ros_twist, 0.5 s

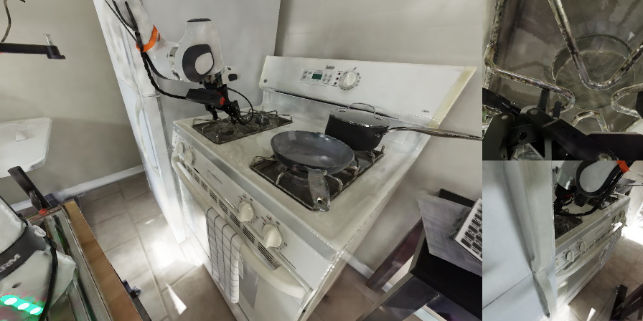R 646 97 32, 35 7 -94, -19 98 1, 88. Camera 139 -407 284, 66 53 -53, 65 -76 4

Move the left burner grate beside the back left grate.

twist: {linear: {x: 0.000, y: 0.000, z: -0.002}, angular: {x: 0.00, y: 0.00, z: 0.00}}
gripper: {position: 0.088}
